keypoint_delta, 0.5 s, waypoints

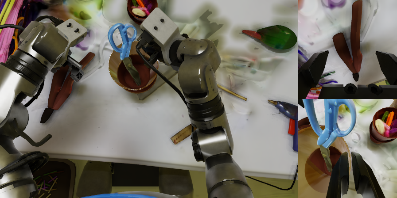R 27 587 200, -59 73 36, 61 10 79, 6. L -165 640 161, 4 100 -5, 80 -6 -59, 81. Camera 704, 6 99 13, 100 -6 0

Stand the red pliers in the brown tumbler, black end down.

R500500500504501505496499495 L501508502488504495479494498
